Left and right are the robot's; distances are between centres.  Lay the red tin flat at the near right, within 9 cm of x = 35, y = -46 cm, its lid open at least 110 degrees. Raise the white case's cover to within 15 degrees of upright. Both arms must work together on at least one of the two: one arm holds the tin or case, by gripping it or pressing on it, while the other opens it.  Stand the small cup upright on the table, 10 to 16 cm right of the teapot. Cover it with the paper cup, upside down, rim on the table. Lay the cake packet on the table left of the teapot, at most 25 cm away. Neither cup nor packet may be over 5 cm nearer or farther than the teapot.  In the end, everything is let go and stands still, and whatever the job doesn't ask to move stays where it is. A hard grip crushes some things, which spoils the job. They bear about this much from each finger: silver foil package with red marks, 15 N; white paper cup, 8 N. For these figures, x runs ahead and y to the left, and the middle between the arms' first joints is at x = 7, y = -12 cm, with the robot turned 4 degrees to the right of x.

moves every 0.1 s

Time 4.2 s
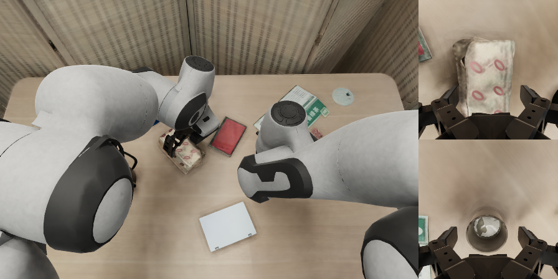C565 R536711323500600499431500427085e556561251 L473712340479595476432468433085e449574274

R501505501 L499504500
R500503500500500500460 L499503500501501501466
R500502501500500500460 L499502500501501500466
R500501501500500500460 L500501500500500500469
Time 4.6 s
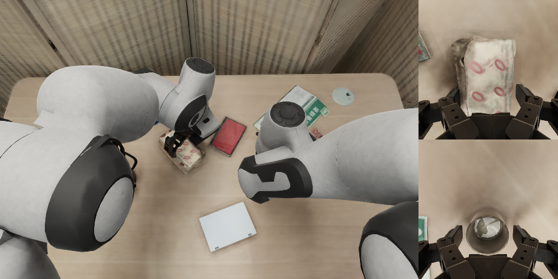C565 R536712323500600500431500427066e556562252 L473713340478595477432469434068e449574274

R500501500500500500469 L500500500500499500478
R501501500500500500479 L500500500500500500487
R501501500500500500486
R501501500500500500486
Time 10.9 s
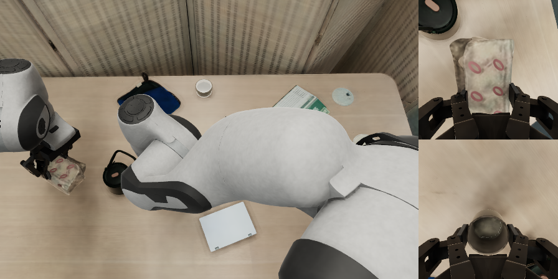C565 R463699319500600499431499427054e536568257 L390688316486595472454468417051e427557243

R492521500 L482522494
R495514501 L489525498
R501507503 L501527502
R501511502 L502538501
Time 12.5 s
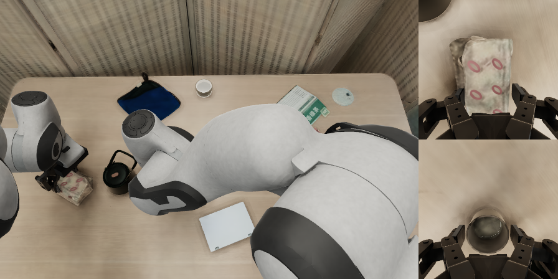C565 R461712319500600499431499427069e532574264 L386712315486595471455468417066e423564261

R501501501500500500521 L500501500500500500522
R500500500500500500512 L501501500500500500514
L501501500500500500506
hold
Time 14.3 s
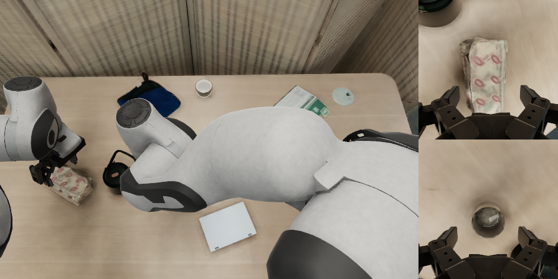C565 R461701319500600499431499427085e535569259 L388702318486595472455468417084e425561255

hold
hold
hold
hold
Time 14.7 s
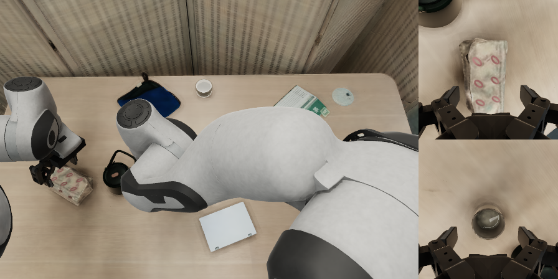C565 R461702319500600499431499427085e535569259 L388703318486595471455468417084e425561255

hold
R506499505500492500500 L503486504
R514499510499485500500 L506472508
R513499509499490500500 L506474506
R513499508498489500500 L511477503499499498500
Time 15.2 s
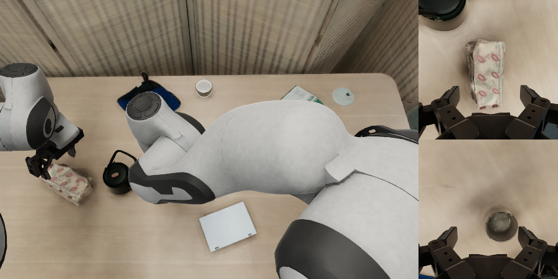C565 R466702323500600499444499417085e537569260 L390694320486595472455469417084e426559250

R511498506498483500500 L516480503499499496500
R517498511498482500500 L524471505499498495500
R520498514498483500500 L527469503498498494500
R510499506499490500500 L517485500498498496500
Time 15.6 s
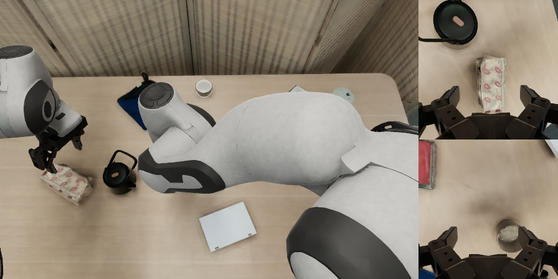C565 R472701327501600497465498406085e540569262 L399684322494595470455470416084e428557245

R508499505499490500500 L517488501498498496500
R511499507499484499500 L523484501498498495500
R513499508498489499500 L521484501498499495500
R513499509498489500500 L521484501499498496500
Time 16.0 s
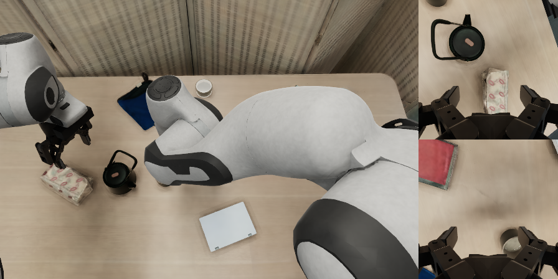C565 R477701330502600496482496402085e542569263 L407679322501595468455471416084e429556243

R512499508498484500500 L524486500498497494500
R510498506499490500500 L521488501499499496500
R512498508499490500500 L521487502498499496500
R512499508498484500500 L525489500498497495500
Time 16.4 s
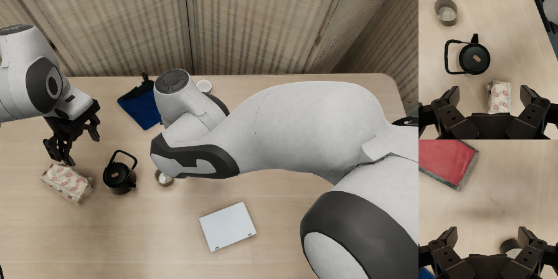C565 R481700332503600495501495400085e545569264 L416675323509594466455473415084e430556242

R511499507499489500500 L521490501498498496500
R512499509499489500500 L522491502499499497500
R512499507499484500500 L527493500498498495500
R510499506498490500500 L522494501499498496500
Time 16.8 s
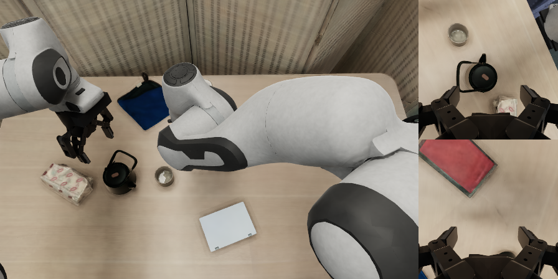C565 R487700336504600495520494402085e547570265 L427671323515592464455474414084e431556242

R513499509498490500500 L523494502499499497500
R512499508498484499500 L526496501498498496500
R509498506499489499500 L524497500498499496500
R512498508499490500500 L524499503499498497500
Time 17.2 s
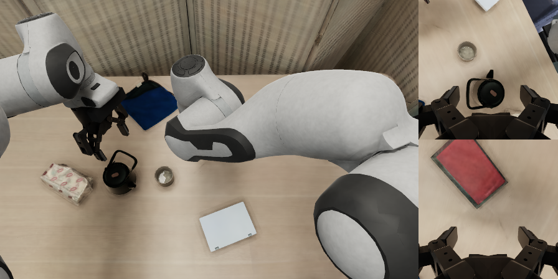C565 R491699339506600494534492406085e549570266 L436670324520591463455475414084e432556242

R513499508499485500500 L527499502499497495500
R511499507499489500500 L524499501499499496500
R511499508498489500500 L526499501498499497500
R511499508498485500500 L527499503498498496500
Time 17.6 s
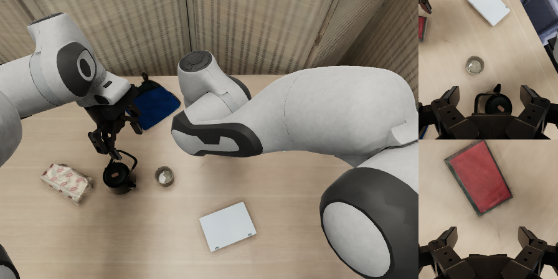C565 R497699342507600493553491416085e551571267 L447670325528588462456477413084e433556244

R511499508499489500500 L524499502498498497500
R513499509499489500500 L510500501
R513499508498484499500 L497499500
R516498511498483499500 L497499499
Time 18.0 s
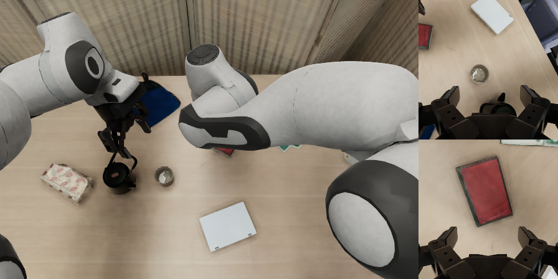C565 R503699346509599494570489429085e553572268 L451670325530587462457476413084e434557245

R515498510498486500500
R510500506499489500500
R505499502499494500500
R504499503499495500500
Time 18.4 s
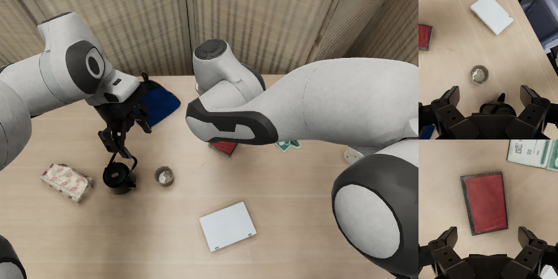C565 R507698349510599494579488439085e555572269 L452670325529587461457476413084e434557245

R505499503499494500500
R506500504499493500500
R506500503499493500500
R506499504499494500500
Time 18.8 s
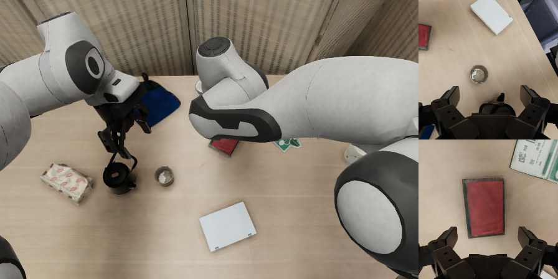C565 R509698351510599494584488447085e556573269 L451670325529587461457476413084e434557245

R506499504499495500500
R503499502500497500500
hold
hold
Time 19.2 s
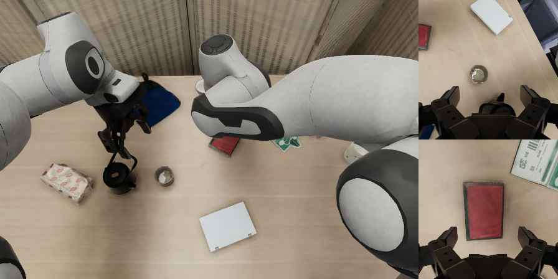C565 R510698352510599494586488450085e557573270 L451670325529587461457476413084e434557245

hold
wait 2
R501512501
R502524504
R501533506
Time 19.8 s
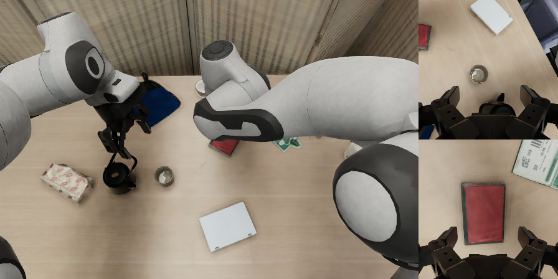C565 R511704352510599494586488450085e557575272 L451670325529587461457476413084e434557245

R501531508
R500526506
R499526503
R499520501
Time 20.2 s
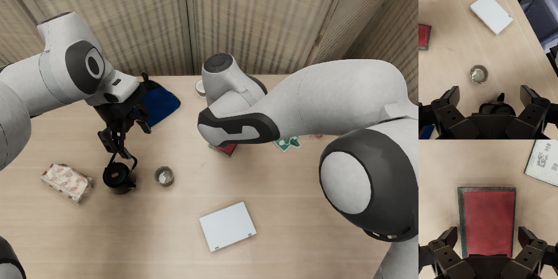C565 R511714353510599494586488450085e556581278 L451670325529587461457476413084e434557245

R500512501
R502503501
R502501499
R502501499
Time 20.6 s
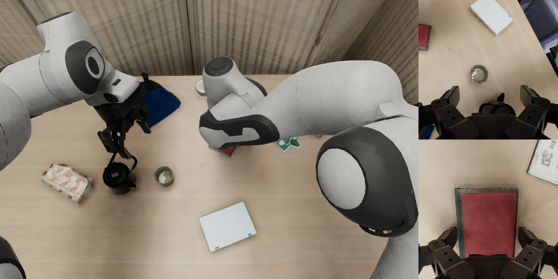C565 R512718353510599494586488450085e556582279 L451670325529587461457476413084e434557244

R502500499
R502501500502500504500
R501503500504500507500
R501504499504500508500
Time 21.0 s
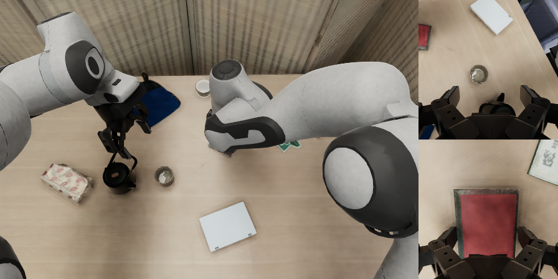C565 R512718353504600498586495450085e558582279 L451670325529587461457476413084e434557244

R500503498503499506500
R498501499501499503485
R499500499500500501485
R499500500500500501489
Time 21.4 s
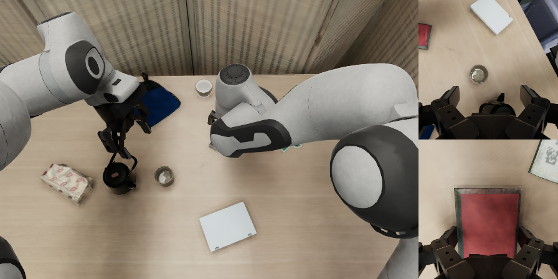C565 R512719353501600500587500450081e560581278 L451670325529587461457476413084e434557244

R499500500500500501490
R499500500500500500490
hold
hold
